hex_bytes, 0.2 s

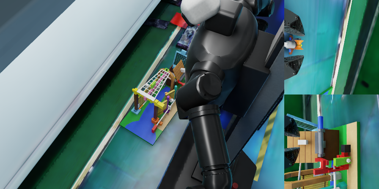R 251 1115 903, -69 56 47, -57 -1 -82, 20. L -72 1217 302, -52 45 72, 65 -34 68, 39. Camera 1265, 0 83 56, 100 0 0

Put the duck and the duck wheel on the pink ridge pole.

800800800800800800C777E87F683480080080090A
